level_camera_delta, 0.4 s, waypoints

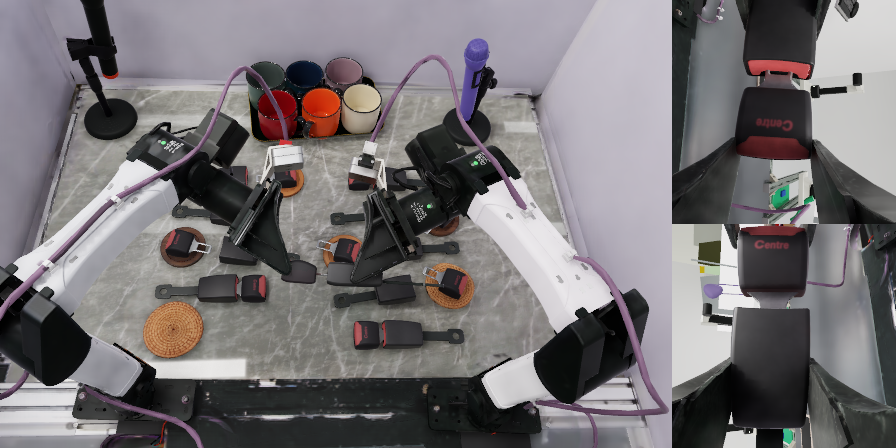R 69 643 294, -89 21 -41, 3 92 40, 50. L -29 642 301, 87 23 -44, 3 -91 -40, 51. Camera 963, 5 87 49, 100 -6 0

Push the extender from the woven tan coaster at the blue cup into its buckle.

R497486494493498505457 L506485496493503495458
